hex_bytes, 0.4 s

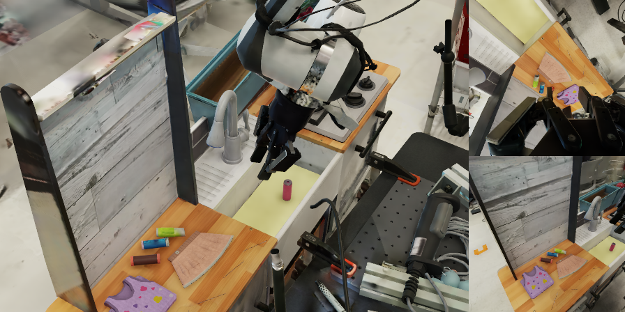R 50 829 874, -37 93 -9, 27 2 -96, 45. Camera 1050, 0 68 74, 100 0 0

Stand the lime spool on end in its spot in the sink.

67279EA508964B59D47EE
